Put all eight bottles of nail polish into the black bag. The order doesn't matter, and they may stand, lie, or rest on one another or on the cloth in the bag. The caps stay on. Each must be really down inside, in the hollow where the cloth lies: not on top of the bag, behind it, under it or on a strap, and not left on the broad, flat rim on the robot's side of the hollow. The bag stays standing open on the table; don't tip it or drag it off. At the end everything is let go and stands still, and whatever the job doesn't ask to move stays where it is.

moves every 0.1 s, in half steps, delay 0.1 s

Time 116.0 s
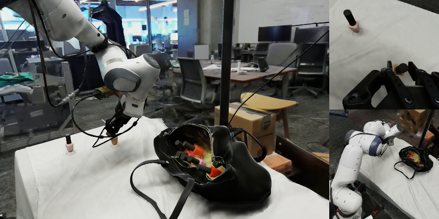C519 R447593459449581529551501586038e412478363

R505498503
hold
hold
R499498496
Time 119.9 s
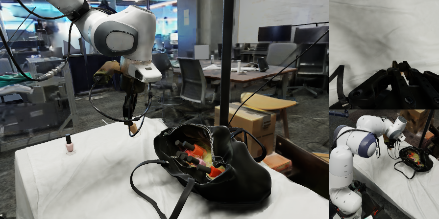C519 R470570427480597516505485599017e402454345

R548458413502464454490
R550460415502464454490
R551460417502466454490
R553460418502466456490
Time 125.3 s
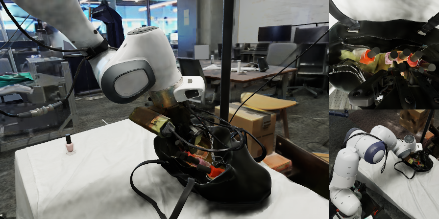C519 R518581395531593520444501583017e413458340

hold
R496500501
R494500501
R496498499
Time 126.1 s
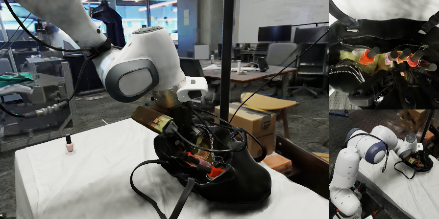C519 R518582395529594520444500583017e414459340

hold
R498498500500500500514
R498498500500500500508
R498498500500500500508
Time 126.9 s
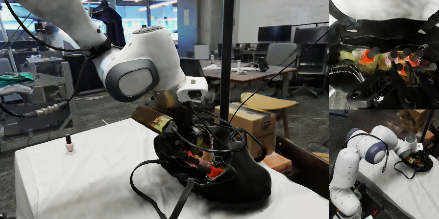C519 R518581396529594520445499584024e413458340

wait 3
R487480497
R474462494
R449452500499504504526
R425448503498508509526
R408458509499514513524
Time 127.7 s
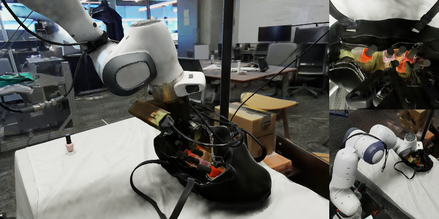C519 R515577397528594520446498584031e411456339

R400470513499518515514
R399484515498520517505
R401492517498524519500
R406498520497526521500
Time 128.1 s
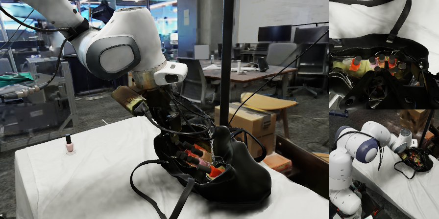C519 R501572401521596519454493589050e403451337

R410502521497528521500
R413504524497530523500
R416506526499532523500
R416508528500534525500
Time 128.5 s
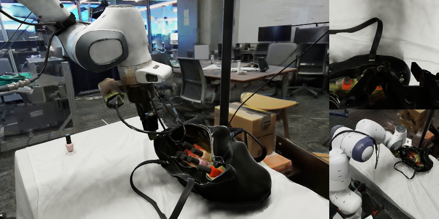C519 R487573406511598516469488594050e398448337

R415508532500534527500
R414510536502536528500
R413510541503536530500
R414510544503538530500
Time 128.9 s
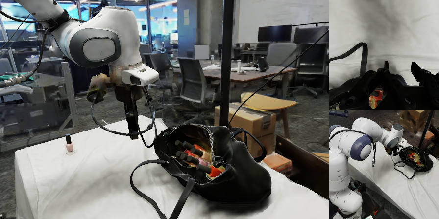C519 R474574411499599515487485598050e396448338

R416510546503538530500
R419510547503538532500
R419510549503538532500
R421510551503540530500
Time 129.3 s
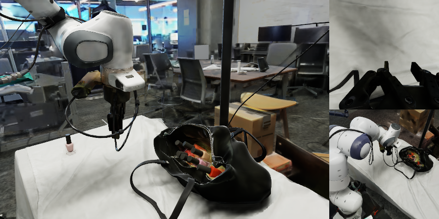C519 R460575418486598517508484598050e394448339

R421512551503540530500
R421516551503538530500
R421520549501536531500
R422522547500536529500
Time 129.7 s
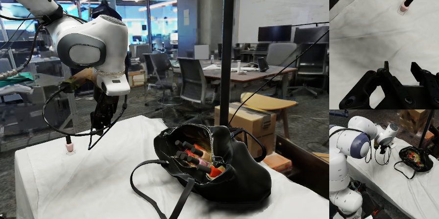C519 R447575425474594523529485594050e393448340

R422524547500536529500
R420526545500534527500
R420526545500534527500
R420526545500532525500
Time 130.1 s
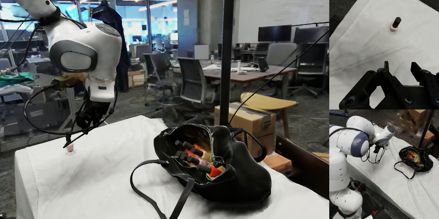C519 R434577432465589529547490588050e392448342

R425526542499530523500
R449524530499522515500
R461526527498520511500
R469526526499518506500
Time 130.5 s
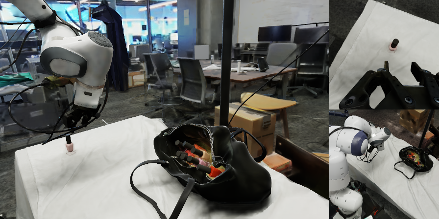C519 R422578438458584533557496582050e391449344

R471528525499518504500
R476528522498516502500
R482530519498514502500
R487530515498512500500
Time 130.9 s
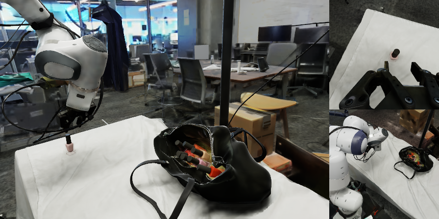C519 R416579441455582536561499579050e391449345

R493530514498510500500
R495528513500510498500
R495528513500510498500
R495528513500510498500
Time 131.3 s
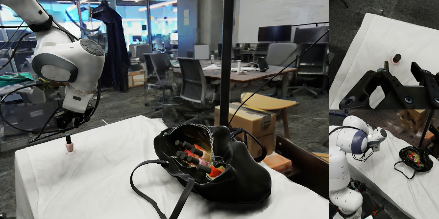C519 R412580443454581537563501578050e391449346

R496528511498510498500
R502526508497508497500
R507524505499508496500
R511522504499508496500
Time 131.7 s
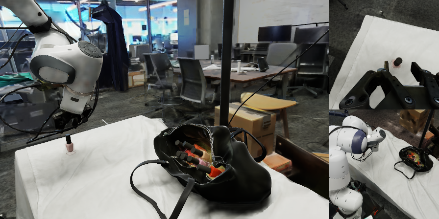C519 R410581444454581537564501577050e390450347

R511522504499506496500
R511522504499506496500
R509518502499504496500
R504514501
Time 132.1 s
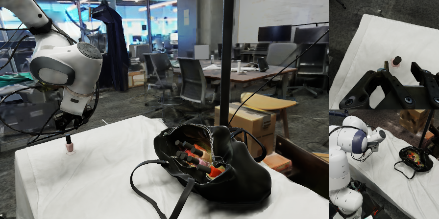C519 R411582444455581538566501575050e391450347

R502506502
hold
hold
R502496500
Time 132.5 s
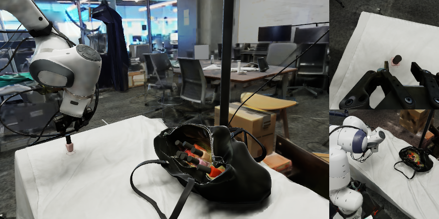C519 R412584444457582538566500575050e391451348

R502496500
R502496500
R502496500
R502496500
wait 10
R491516506
R484528512
R486530511
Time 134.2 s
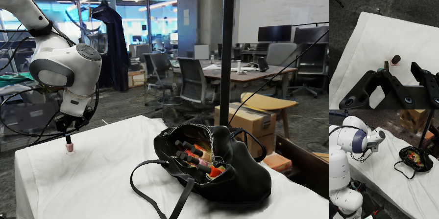C519 R412583445457582538566500575050e391451348

R487538515
R491542516
R494542520
R495540522
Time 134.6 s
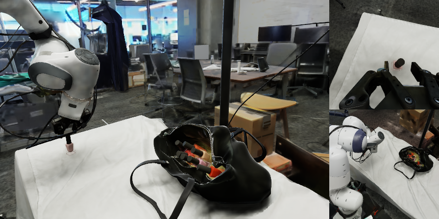C519 R409586445455581538566501575050e391452350

R499532521
R499530521500502498488
R499530521500502498488
R499530521500502498490
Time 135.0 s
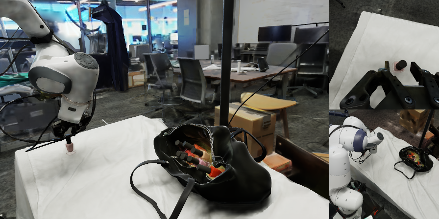C519 R408589446455581538566501575043e391453352

R497532521
R500528518
R502522518
R504518516
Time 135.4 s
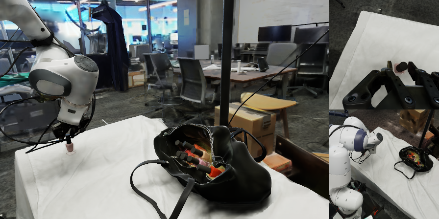C519 R407591447455581537566502575038e392455353

R505516513
R503516514
R503516514
R503514512
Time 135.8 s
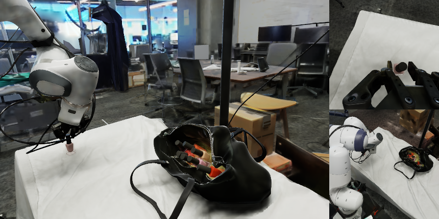C519 R407592448456582537566501575038e392455354

R504510507
R503506503
hold
R504498499
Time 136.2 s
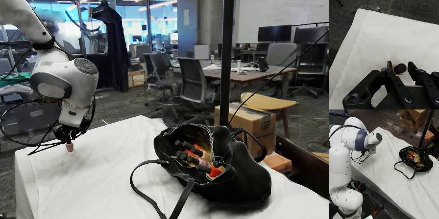C519 R407594449457582537566501575038e393456355

R502496498
R500496498
R498496498
R498496498
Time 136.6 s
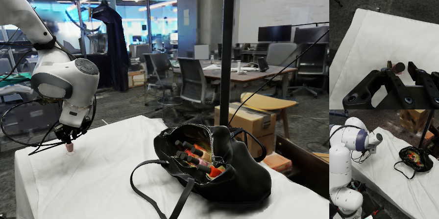C519 R407594449457582538567501575038e393456355

R497496497
R499498496
R499498496
R499498496
R499498496500500500462
R499498496500500500462
R499498496500500500464
R499498496500500500475
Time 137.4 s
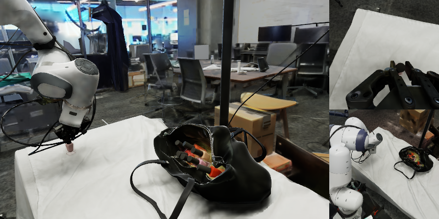C519 R407594449456582538566501575021e393456355

R499498496500500500483
R499498496500500500483
R499498496500500500483
R499498496
hold
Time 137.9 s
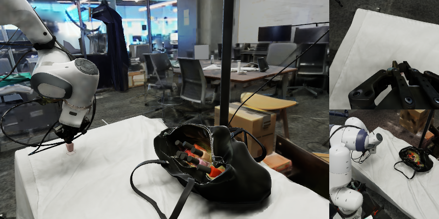C519 R407594449457582538566501575017e393456355

hold
hold
R505482497
R513466493
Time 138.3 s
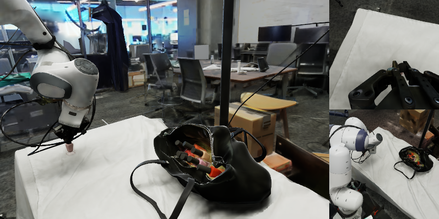C519 R407593449457582538566501575017e393456354

R532450478499496494490
R547442464498490490490
R558442450495486487490
R563446442493486487490
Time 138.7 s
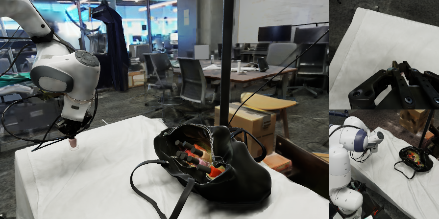C519 R412587447459583538565496576017e392453351

R564454440490484484490
R564460440490482484490
R564466440488482482490
R566470440487480480490
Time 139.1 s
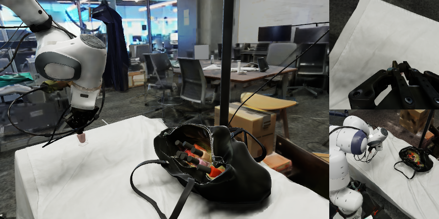C519 R423580439464587534557492581017e390449345

R568472439489480478490
R570472441488478476490
R570474439488476474490
R572474438490474474490
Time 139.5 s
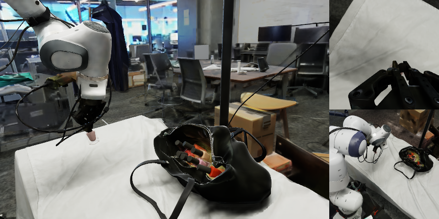C519 R435576431473592527548489587017e390447340

R572476440490474474490
R574476440489472472490
R576478439489472470490
R579480441491472469490
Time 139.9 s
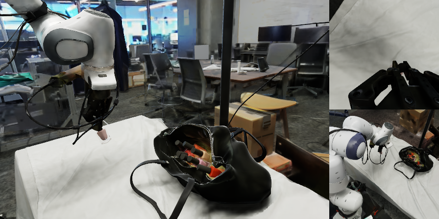C519 R446572423482596521535486593017e389445336

R581482442490472467490
R584484444492472467490
R586486445492472467490
R586486445492472467490
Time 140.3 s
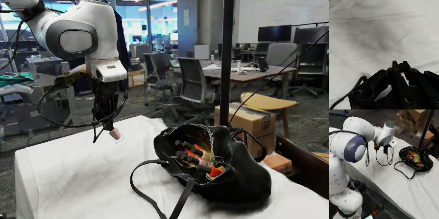C519 R457569414494599516520486597017e388443333

R586486445492472467490
R584484446492472467490
R584484448492472467490
R584482448490472467490
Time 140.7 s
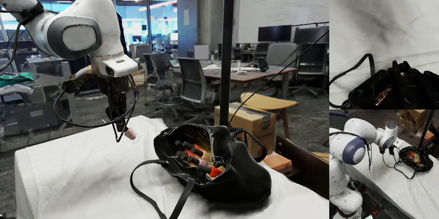C519 R469567406508599513506487599017e388442330

R585482450491474469490
R585482450493474469490
R585482452493474471490
R587484449493474471490
